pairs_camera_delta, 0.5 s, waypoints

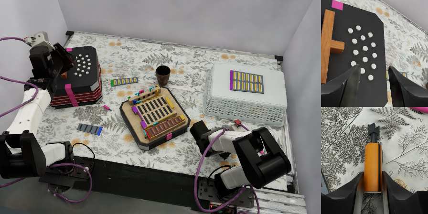R 292 161 1069, 77 -6 63, 47 73 -50, 20. L -360 -192 1029, 1 -64 77, 88 -36 -31, 33. Camera 988, 1 -57 -82

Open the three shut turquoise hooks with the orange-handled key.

R: position x=+0 y=-1 z=-1 rotation rx=+0.1 ry=+0.2 rz=-0.3 grip=-3 | L: position x=+0 y=+0 z=+0 rotation rx=+0.1 ry=+0.0 rz=+0.0 grip=+1
